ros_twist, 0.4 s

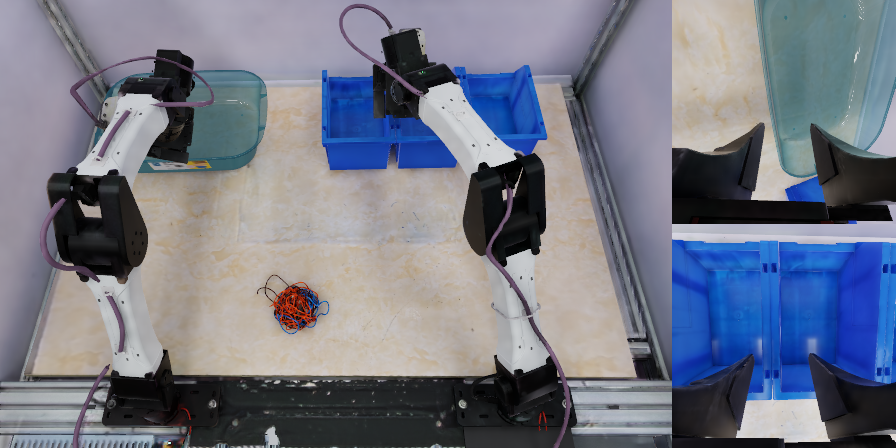R 557 -135 141, 69 -1 -73, 1 -100 3, 68. L 483 317 131, 34 44 -83, 94 -8 34, 56. Camera -163 -28 950, 49 3 -87, 0 -100 -3

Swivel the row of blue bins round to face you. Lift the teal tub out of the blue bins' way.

right_twist: {linear: {x: 0.001, y: -0.001, z: 0.001}, angular: {x: 0.00, y: 0.00, z: 0.00}}
right_gripper: {position: 0.068}
left_twist: {linear: {x: -0.002, y: -0.001, z: 0.000}, angular: {x: 0.01, y: -0.01, z: -0.01}}
left_gripper: {position: 0.055}
